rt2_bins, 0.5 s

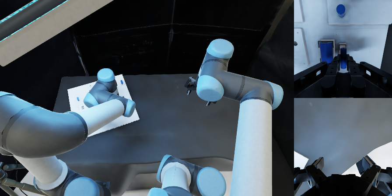R 335 -253 313, 1 1 -100, -66 -75 -1, 85. L 457 155 63, -5 -1 -100, 28 -96 -1, 13. Camera -81 5 982, 54 -4 -84, -7 -100 0

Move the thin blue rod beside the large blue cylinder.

0 128 128 128 128 128 128 0 128 128 125 128 128 128 255
